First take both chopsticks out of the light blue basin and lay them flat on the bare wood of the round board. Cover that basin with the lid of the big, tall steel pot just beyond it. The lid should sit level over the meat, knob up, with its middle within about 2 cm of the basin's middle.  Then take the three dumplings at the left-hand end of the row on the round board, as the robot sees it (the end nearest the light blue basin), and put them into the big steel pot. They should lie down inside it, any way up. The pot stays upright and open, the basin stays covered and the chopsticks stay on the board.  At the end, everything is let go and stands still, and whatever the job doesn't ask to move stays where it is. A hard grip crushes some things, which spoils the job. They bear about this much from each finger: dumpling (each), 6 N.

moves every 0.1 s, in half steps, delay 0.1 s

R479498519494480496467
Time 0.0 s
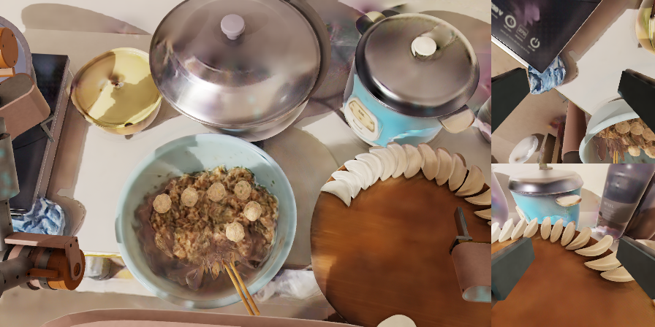C566 R609713323505538592600500494078e616686173 L403713353499600497578502562078e418691295

R452496535486458495467
R442492540482448493487
R438492538479448491500
R432492534475450490500
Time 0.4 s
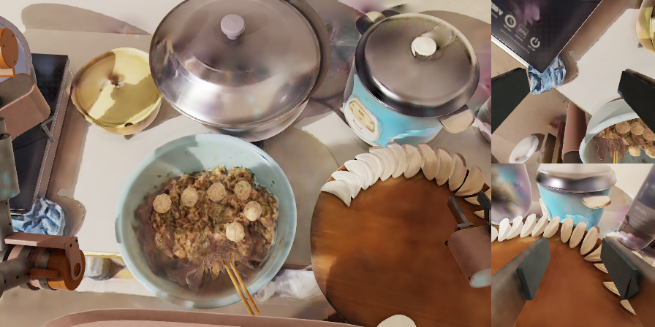C566 R601711330482547586598497522047e640686189 L403713353499600497578503562078e418691294

R426492531475452490500
R417490521471454490500
R409492512467458488500
R392490497463466484500e450546686
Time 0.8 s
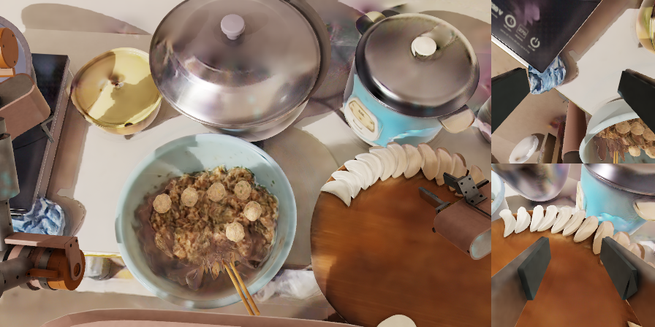C566 R587711336462566564585497553047e655686221 L403713353499600497578503562078e418691294

R379490482459472483500
R369488460461484480500
R370492442460498477500
R371492432462502474500
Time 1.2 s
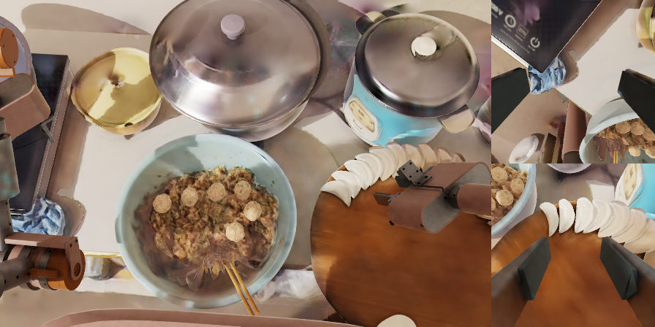C566 R565711331467587536579505561047e639693258 L403713353499600497578503562078e418691294

R371494424464504476500
R375494422464506476500
R379494420462506474500
R379496420462506474500e322480538
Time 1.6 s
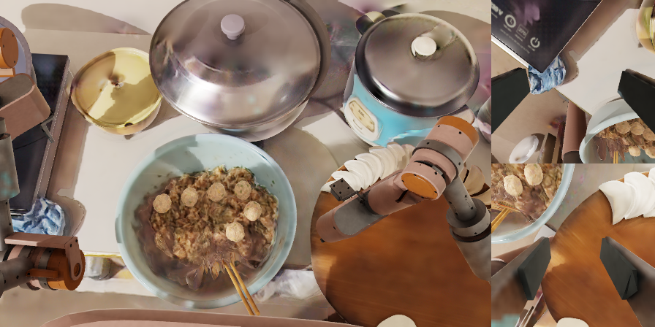C566 R541711316486598511585506552047e606692281 L403713353499600497578503562078e418691294

R380496418462508474500
R382496417462508474500
R385496419462508474500
R403496430467506480500
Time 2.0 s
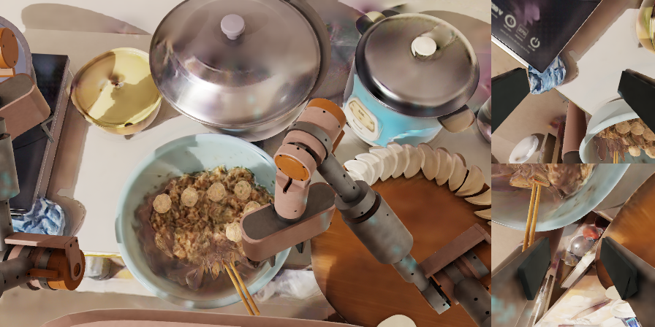C566 R518711301505599484591502541047e576686287 L403713353499600497578503562078e418691294

R426496443473502484500
R466498472487496491500
R496500494498494494500
R500500494
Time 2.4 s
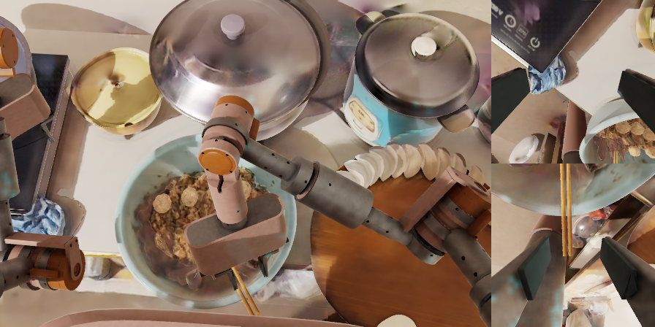C566 R506710293513594470592499538047e570672300 L403713353499600497578503562078e418691294

R499500492e495506492
R497500490e493510490
R495498490
R498498494
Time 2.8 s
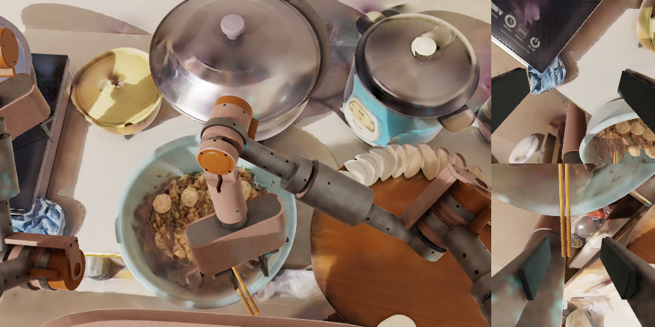C566 R506710293514594469592499539047e570671301 L403713353499600497578503562078e418691294

Re497508492
Re497510492
Re497508492
R499524484
R498546468500496502500
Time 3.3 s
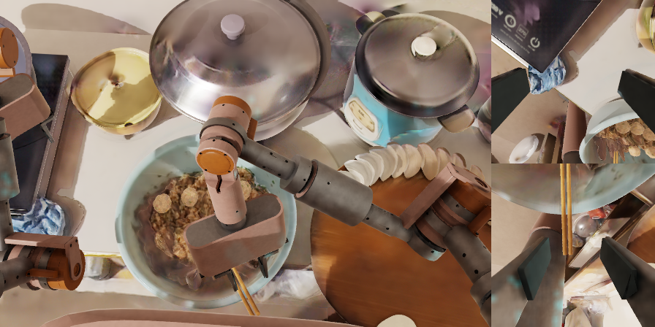C566 R506711292514594469592499539046e570672300 L403713353499600497578503562078e418691294

R502560462e501554452
R506566464500496500500e500560444
R504556470
R505548478
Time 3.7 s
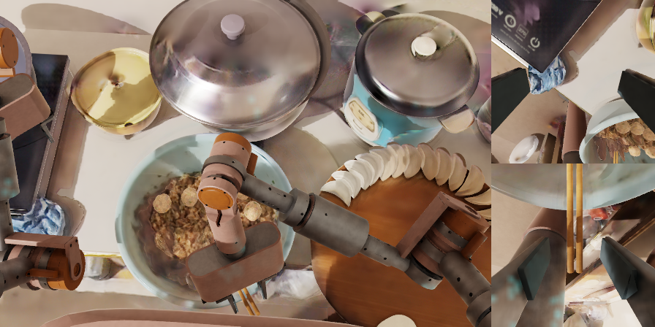C566 R506723285514594470591500542046e570680293 L403713353499600497578503562078e418691294

R503526490
R502508498e497510486
R500500500e495508488
hold
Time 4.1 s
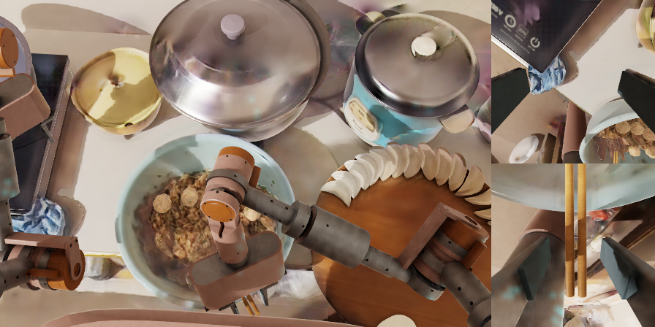C566 R507728283515594470591499542046e572683290 L403713353499600497578503562078e418691294

hold
hold
R500500500500500500460
R500500500500500500460
